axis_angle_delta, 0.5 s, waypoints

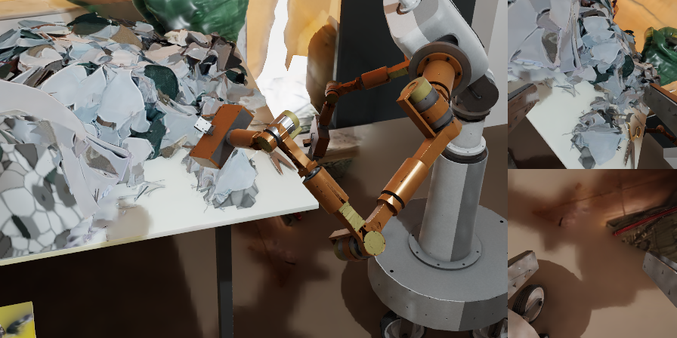R 451 -435 -443, 22 1 -98, 2 -100 -1, 84. L 831 465 317, 59 -70 -40, -52 -71 48, 84. Base. Camera 717 2179 1528, -1 -79 -61, -100 2 0

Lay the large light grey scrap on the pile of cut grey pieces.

right position: 0.0 0.0 0.0; rotation: -0.05 -0.80 -0.60 0.1
left position: 0.0 0.0 0.0; rotation: 0.34 0.33 -0.88 0.2
base: 2.2 -0.7 -2.7
